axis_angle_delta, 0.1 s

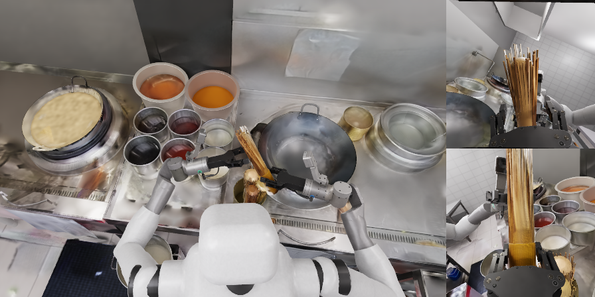R 357 -130 413, 38 92 -12, 87 -40 -29, 47. L 402 -57 478, 5 -96 29, -88 10 47, 71. Camera -93 42 1293, 54 -2 -84, -3 -100 1

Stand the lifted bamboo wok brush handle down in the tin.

right position: 0.0 0.0 0.0; rotation: 0.29 -0.10 0.95 0.1; gripper: 0.3
left position: 0.1 -0.9 0.2; rotation: -0.75 0.65 0.15 0.1; gripper: 7.2
